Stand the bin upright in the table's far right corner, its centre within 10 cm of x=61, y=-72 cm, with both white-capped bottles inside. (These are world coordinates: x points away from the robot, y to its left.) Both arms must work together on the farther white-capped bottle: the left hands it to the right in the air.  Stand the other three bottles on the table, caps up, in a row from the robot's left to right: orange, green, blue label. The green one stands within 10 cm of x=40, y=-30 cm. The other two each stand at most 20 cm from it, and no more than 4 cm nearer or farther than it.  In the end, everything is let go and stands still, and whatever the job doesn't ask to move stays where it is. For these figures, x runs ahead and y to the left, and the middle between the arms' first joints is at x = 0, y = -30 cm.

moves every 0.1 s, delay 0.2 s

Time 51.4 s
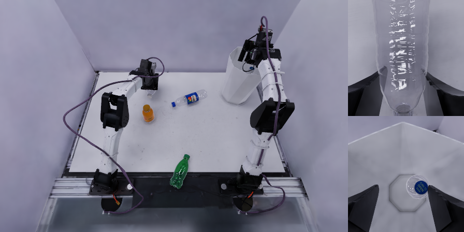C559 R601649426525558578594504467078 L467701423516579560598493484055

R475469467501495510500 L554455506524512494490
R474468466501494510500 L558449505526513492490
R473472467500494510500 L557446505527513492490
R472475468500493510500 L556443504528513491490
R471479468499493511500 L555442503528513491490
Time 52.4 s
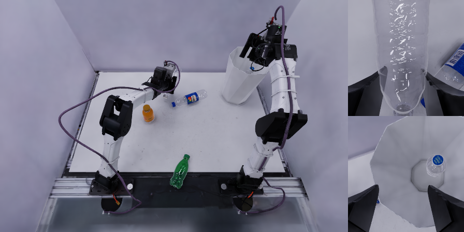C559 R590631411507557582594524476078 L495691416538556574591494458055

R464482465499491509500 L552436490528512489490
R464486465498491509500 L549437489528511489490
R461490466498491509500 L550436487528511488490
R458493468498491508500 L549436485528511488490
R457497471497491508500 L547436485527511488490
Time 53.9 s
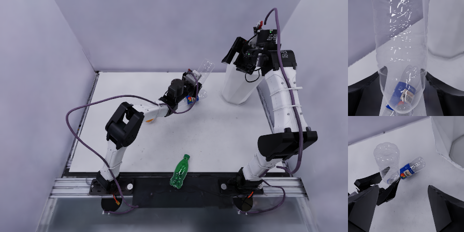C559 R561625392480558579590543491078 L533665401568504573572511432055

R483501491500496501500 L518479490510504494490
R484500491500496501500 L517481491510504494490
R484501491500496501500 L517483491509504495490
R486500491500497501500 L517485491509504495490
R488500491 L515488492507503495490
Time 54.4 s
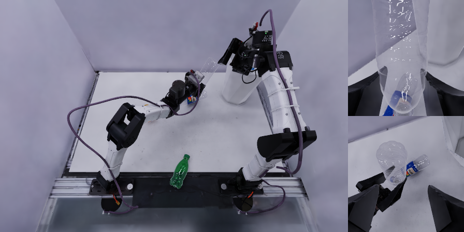C559 R558626392478558578590544493078 L537660399571497571570513430055

R490498492 L513490494506503496490
R491498492 L512491495506502496490
R492498492 L511492496505502496490
R492498492 L511492496505502496490
R493498493 L510492496504502496490
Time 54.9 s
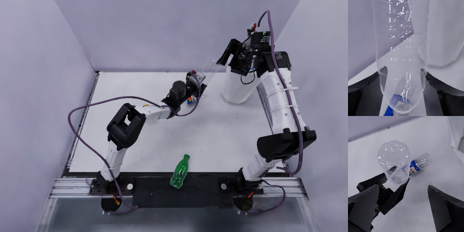C559 R556627391477558578589544493078 L538659398572494570569514430055

R496498496 L507490497504501497490
L503488499504500497490
R500502501 L500488501503500498490
R500503501 L499491502
R500502501 L499494502
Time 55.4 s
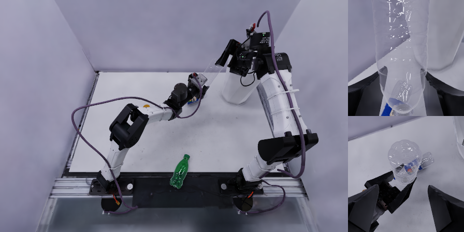C559 R554625389476557578589545495078 L541659396573490568568515429055

R500502501 L499497502
R500502501 L498500502
R500502501 L499501501
R500502501 L499502500
R500502501
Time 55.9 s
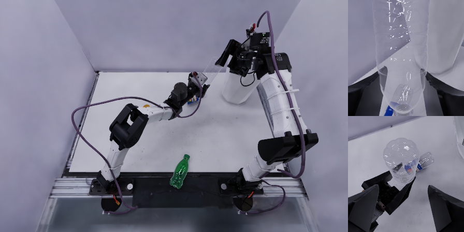C559 R554625389476557578589545495078 L541657396573489568569515429055

R500502501
R500502501
R500502501
R500502501
R500502501
R500502501
R500502501
hold
R500502501
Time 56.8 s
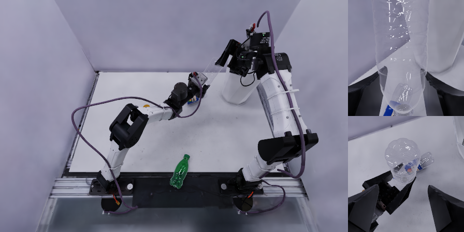C559 R554625389476557578589545495078 L541658396573490568568515429055

hold
hold
hold
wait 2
R497507510500500500514
R493514519500500501514
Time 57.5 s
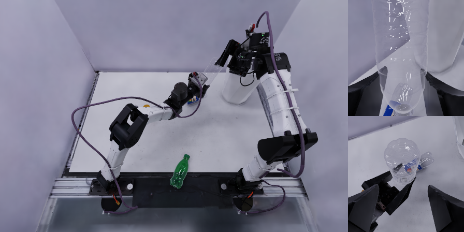C559 R554626390476558578589544495078 L541658396573490568568515429055

R493515520500500501510
R491515522
R492512520
R493510519
R494510518
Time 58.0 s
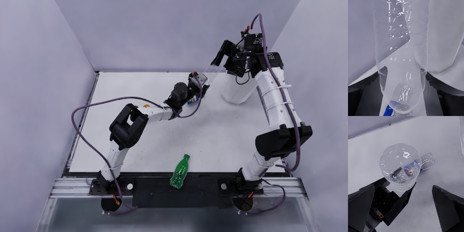C559 R552631395475559577589545495092 L541658396573490568568515429055

R496510516
R497508513
R497506511
R497505510
R497505511
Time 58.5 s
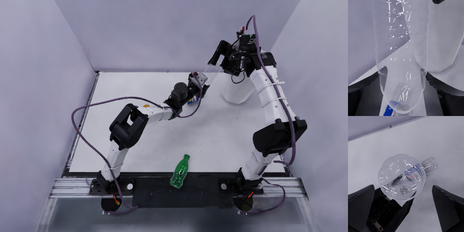C559 R550635400474559577589545495092 L541658396573490568568515429055

R497506511
R498505510
R499501508
R499498505
R500497504
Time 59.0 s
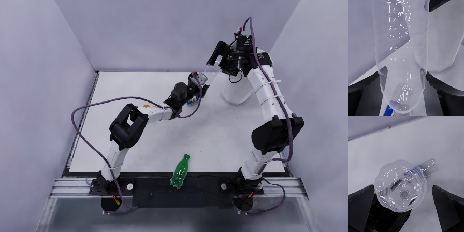C559 R549637402474559576589545495092 L541658396573490568568515429055

R500497504
R500497504
R500497503
R500499502
hold
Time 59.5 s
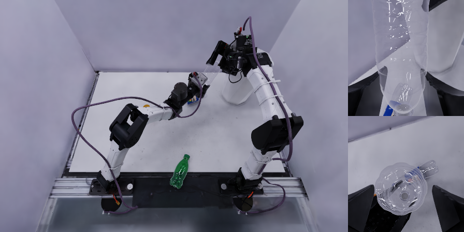C559 R549637403475558577589545495092 L541658396573490568568515429055

hold
hold
R500502499
hold
R500502499
R500502499
R500502499
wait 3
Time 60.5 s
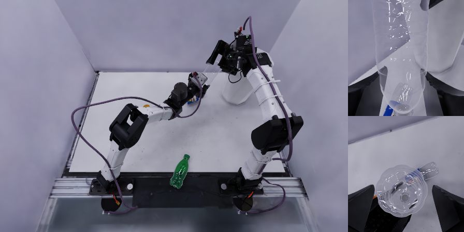C559 R549637403475558578589545495092 L541658396573490568568515429055

hold
hold
R500499499500500500460
R500499499500500500460
R500499499500500500460
R501499500500500500460
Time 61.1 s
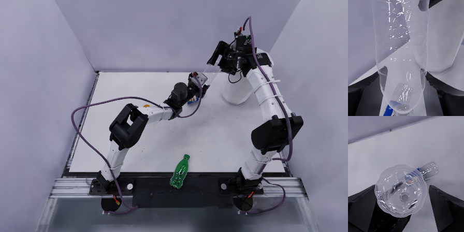C559 R549637403475558578589545495058 L541658396573490568568515429055

R500499499500499500460
R500499499501499500460
hold
hold
R501498500 L501498500
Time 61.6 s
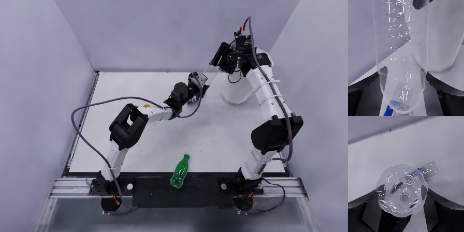C559 R549637403475558578589546494058 L541658396573491568568516429055

R501497500 L501497500
R501497500 L501497500
R500497499 L500497501
R500497499 L500497501
R500497499 L501497501
R500496499 L501496500
R500497499 L501496500
R499497499 L501496500
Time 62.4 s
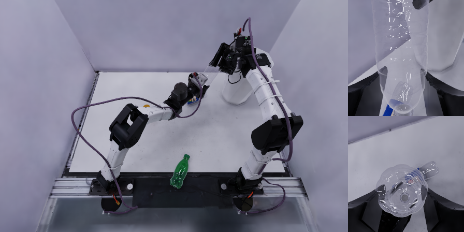C559 R549638403475558578589546494058 L541659396573491568568516429055

R499497499 L501497500
R499497499 L501497500
R500497499 L500496500
R500497499 L501497500500500499540
R500497499 L501497500500500499540
R499497499 L501497500500500499536
R500498500 L499500501500500500505
L499503501
L499505501
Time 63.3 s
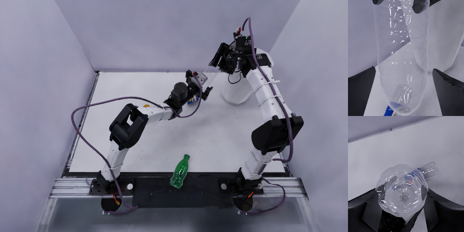C559 R549637403474557578589545497057 L541657396573489568568515429093

L500505500
L491505491498499501500
L482506482497499502500
R503496502 L476512470492499504500
R504493503 L475515463488499504500
R505491504 L479517465486498504500
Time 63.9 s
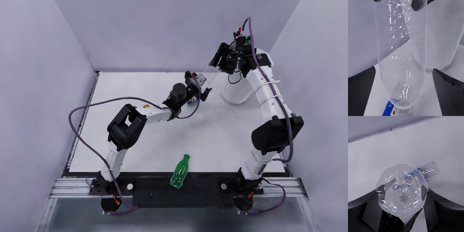C559 R549637403474557578589545496057 L538657392573492567568515428093

R508486506 L485529463481497508500
R513486509499501499490 L490543462475497511500
R519486511500501498490 L491554460471496515500
R524490511500500496490 L489558460469494517500
R526494508501499494490 L486559460469493520500
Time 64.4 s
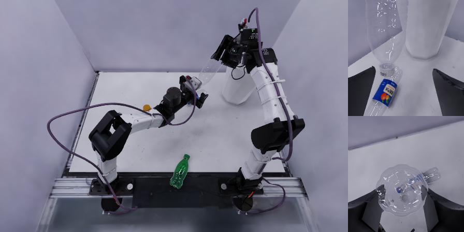C559 R550625404474551582589546499057 L533654379574501567567507426093

R527491507504498493490 L483559459469492521500
R525491505506498492490 L479559457469491522500
R524489504508498491490 L477555456470491523500
R516490503507498493490 L479543468478492518500
R515483502510498493490 L478536468480493518500
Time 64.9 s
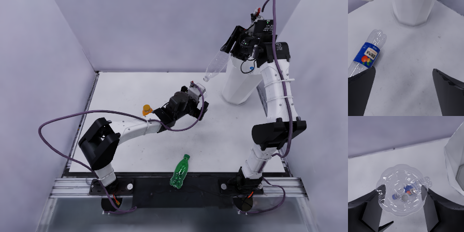C559 R560618406478546586591542500057 L531667362567537564571494429093

R516478500511498493490 L476533466480493517500
R515481500510498493490 L479528470483493516500
R518478501511499493490 L479527465482494516500
R519478501512499493490 L477527461481494517500
R516482502510499493490 L477527467483494516500
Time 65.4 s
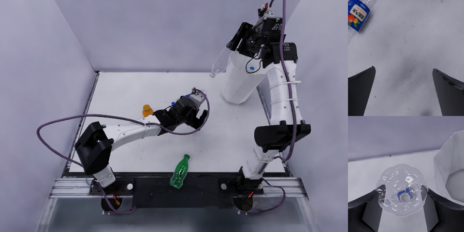C559 R565610405480538590593536505057 L526673350558558558575491434093

R518479501511499493490 L475527463482494517500
R519475502512499492490 L474528460481493517500
R516478502510499493490 L476525465484494516500
R519474502512499493490 L476526461482494516500
R520468501513498492490 L476526459480493517500
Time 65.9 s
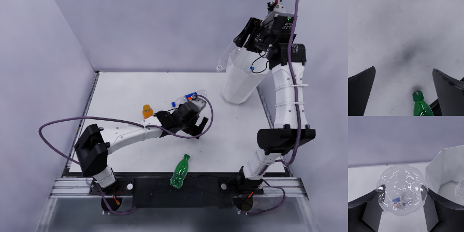C559 R571603405483529594595530508057 L522678337547575546579488440093

R517470501512498493490 L478523467483494515500
R523471503512498490490 L478524461481494516500
R527478507511498488490 L477529457479495519500
R523487508507498489490 L478529462481496518500
R529498514505499488490 L478530458479496519500
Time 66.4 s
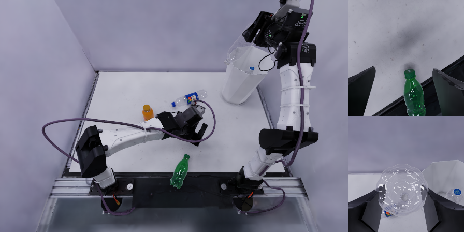C559 R577595404484520597597524511057 L518679328539584537583485446093

R531510520502498486490 L474532454477495521500
R525519522499498488490 L476528462481496520500
R528525524497499488490 L477526460481496520500
R525525522497498489490 L476523462482496520500
R524522519497498489490 L476522463482496520500
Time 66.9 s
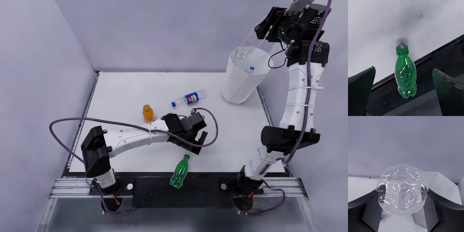C559 R587591405486515598599511512057 L515682315528594521586485452093

R521519516497499491490 L477521470485497518500
R519520515497499493490 L478520473487498517500
R515522514496498494490 L478518476488498517500
R516523513496498494490 L480517476489499516500
R516524514495499495490 L481516478489499516500
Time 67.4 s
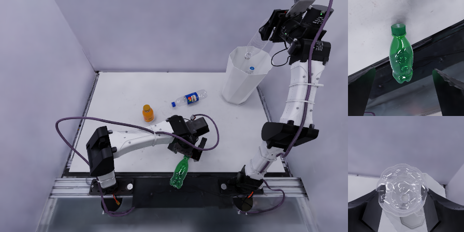C559 R593593408487516598599501513057 L513684305519598507589486457093

R515524515495499495490 L481517480490499516500
R514524515495499496490 L481516481490499515500
R514523514495499496490 L481516482491499515500
R514522512495499496490 L481516481491500515500
R512520511496499497490 L482515484492500514500
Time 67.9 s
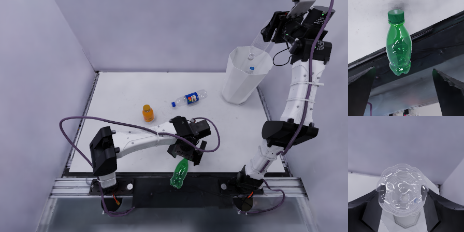C559 R596596409487518598599497513057 L512684300514599501591487460093

R509519510496499498490 L483515487494500513500
R507519510496499499490 L483515490495500513500
R507519510496499499490 L484515492495500512500
R507519510496499499490 L484515492495500512500
R507519510496499499490 L484515493496501512500
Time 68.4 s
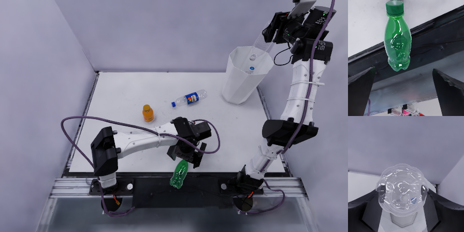C559 R598596410488518598599495513057 L511684298512599498591488460093

R507518510496500499490 L485513494496501511500
R505515508496500500490 L488508495497501508500
R502509504 L492502497499500504500
L496499499
R499492496
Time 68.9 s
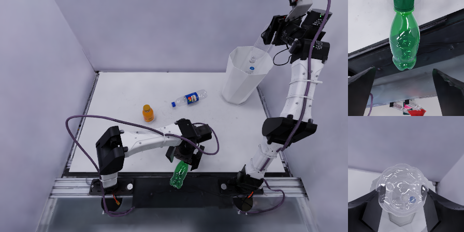C559 R600603413487524596599496514057 L508688297502600494592495461093

R499489496503500499490
R499490496
R499493497
R499493497
R499493497
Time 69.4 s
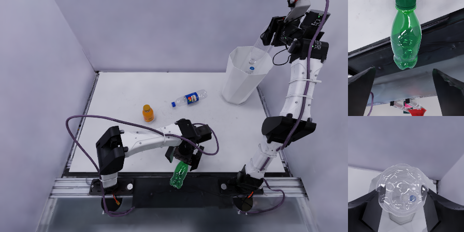C559 R600603413487524596599496514057 L507688297502600493592496461093

R499493497
R499493497
R499493497
R498504503499498500490
R496516509497496500490
R494531515494494500490
R493546521490493501490
R493555525488493501490
R491566529486492502490 L500506498
